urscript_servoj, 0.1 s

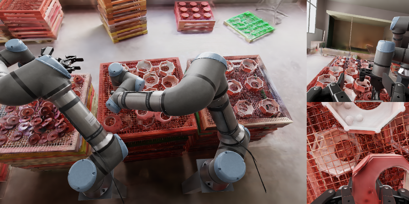R joints -32 -125 -91 -52 90 70, 475 187 26, 2 2 -100, -22 -98 -3, 43. L joints -47 -133 -64 -163 43 172, 580 392 272, 0 -100 1, -99 0 14, 74. Camera -123 26 954, 53 -3 -85, -6 -100 0
servoj([-0.5640, -2.1895, -1.5871, -0.9072, 1.5652, 1.2189]) # right
rq_move(129) # right
servoj([-0.8190, -2.3279, -1.1113, -2.8503, 0.7455, 3.0076]) # left
rq_move(40) # left

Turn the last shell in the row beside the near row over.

servoj([-0.5635, -2.1609, -1.5763, -0.9459, 1.5646, 1.2195]) # right
rq_move(246) # right
servoj([-0.8237, -2.3248, -1.1174, -2.8453, 0.7427, 2.9948]) # left
rq_move(1) # left
